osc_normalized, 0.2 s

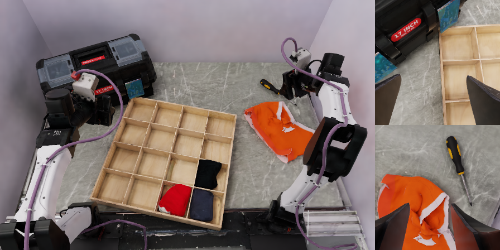R 455 -394 173, 69 34 -63, 48 -88 6, 56. L 337 277 225, 87 -26 -42, -29 -96 0, 89. Camera -180 16 949, 52 -3 -85, -2 -100 2

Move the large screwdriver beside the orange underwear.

[0.261, -0.120, -0.123, -0.157, 0.102, 0.150, -0.25, 0.000, 0.000, 0.000, 0.000, 0.000, 0.000, -1.00]
